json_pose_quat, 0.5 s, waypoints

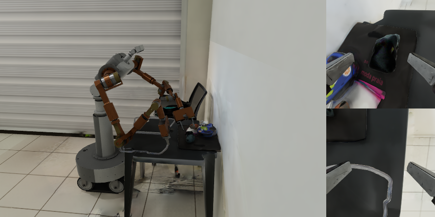R 430 -462 99, 27 0 -96, 0 -100 -1, 84. L 565 -252 105, 38 -58 -72, -91 -37 -18, 84. Camera 531 -1775 809, -10 93 -34, 99 11 0
{"right": {"position": [0.430, -0.462, 0.099], "rotation": [0.003, -0.990, 0.002, -0.138], "gripper": 0.084}, "left": {"position": [0.565, -0.252, 0.105], "rotation": [0.134, 0.750, -0.546, 0.348], "gripper": 0.084}}

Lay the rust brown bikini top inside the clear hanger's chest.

{"left": {"position": [0.534, -0.062, 0.158], "rotation": [0.196, 0.807, -0.515, 0.211]}}
